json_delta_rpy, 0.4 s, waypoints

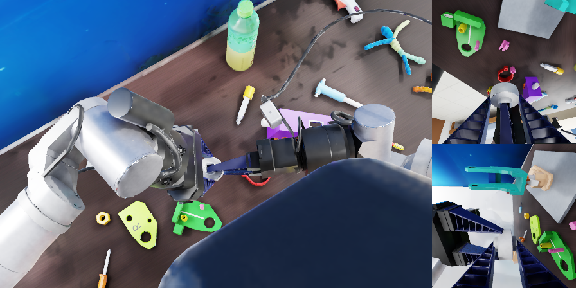R 288 -83 141, 47 88 -13, 0 -15 -99, 32. L 292 -75 151, -10 -37 -92, 89 -45 9, 44. Camera 136 6 878, 25 -15 -96, -52 -85 0

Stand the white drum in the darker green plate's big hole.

{"right": {"position": {"x": -0.3, "y": -1.1, "z": -0.8}, "rotation": {"roll": -0.1, "pitch": 0.0, "yaw": 0.0}, "grip": 0.42}, "left": {"position": {"x": -1.5, "y": -1.2, "z": 0.1}, "grip": 0.00}}
